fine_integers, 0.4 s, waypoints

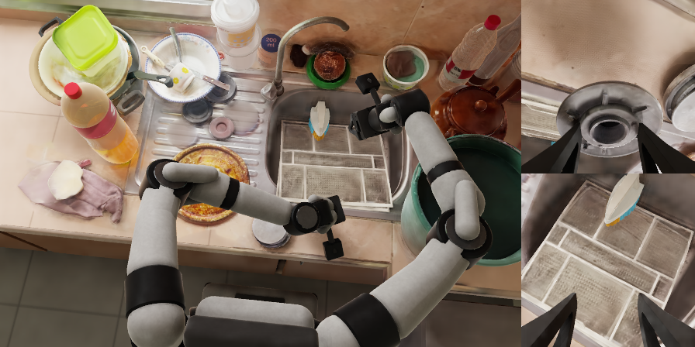R 518 -222 173, 23 29 -93, 45 -88 -16, 49. L 305 -131 69, 18 7 -98, -37 93 0, 45. Camera 3 -10 1225, 33 2 -94, 8 -100 0
51802,-22228,17349,-28026,-6425,-4248,4934,30476,-13095,6907,-5512,29015,542,4490

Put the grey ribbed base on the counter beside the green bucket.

51814,-22243,17362,-28028,-6419,-4258,5018,26809,-23449,5318,-6100,29028,456,3440
